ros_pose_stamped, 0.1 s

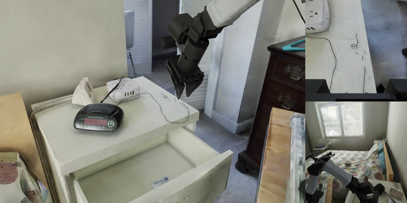R 438 31 256, 49 -8 -87, -14 -99 2, 32. Camera -84 498 617, 73 -49 -49, -56 -83 0
pose: {position: {x: 0.4376, y: 0.0312, z: 0.2559}, orientation: {x: 0.964, y: -0.067, z: 0.256, w: 0.026}}
gripper: {position: 0.0321}

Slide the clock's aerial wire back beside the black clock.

pose: {position: {x: 0.4566, y: 0.0125, z: 0.2345}, orientation: {x: 0.965, y: -0.073, z: 0.249, w: 0.020}}
gripper: {position: 0.0267}
